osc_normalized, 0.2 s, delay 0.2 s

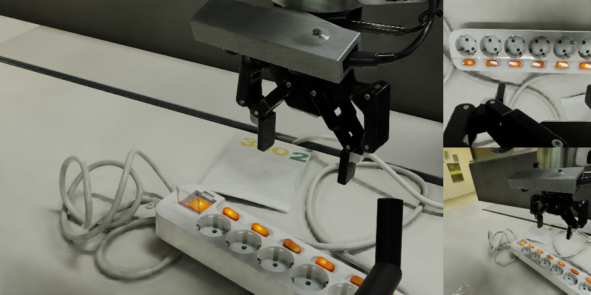R 551 -218 154, -1 0 -100, 17 99 0, 88. Camera 48 -401 503, 74 41 -53, 48 -88 0

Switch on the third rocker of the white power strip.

[0.002, -0.001, 0.000, 0.000, 0.000, 0.000, -1.00]
